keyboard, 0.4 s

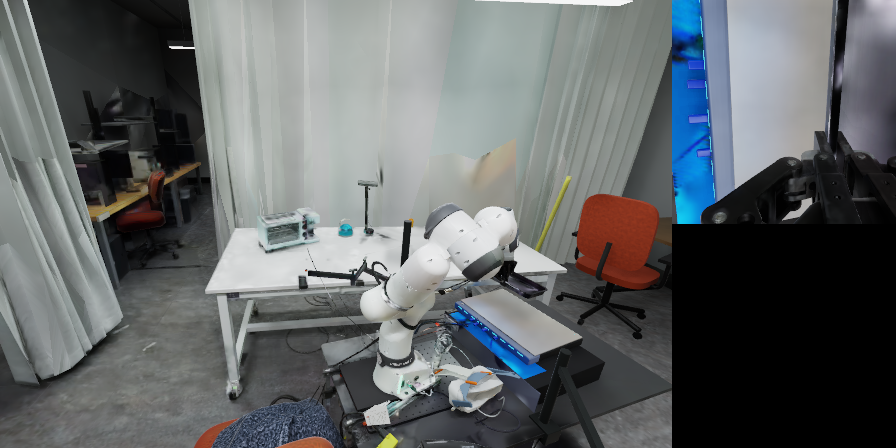R 693 666 1135, 26 96 12, 88 -29 38, 8. Camera 926, 0 34 94, 100 0 0

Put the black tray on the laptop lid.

> d16 f42 s17 e1 x8
